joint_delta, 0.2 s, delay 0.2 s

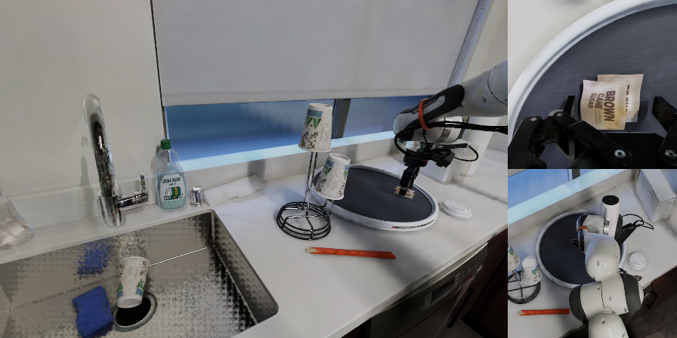R joints -10 48 -20 -78 17 124 -57, 663 -302 30, -2 0 -100, -41 91 1, 84. Camera 131 559 469, 83 -36 -42, -37 -93 5

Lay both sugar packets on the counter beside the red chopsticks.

R498511503499506523498499
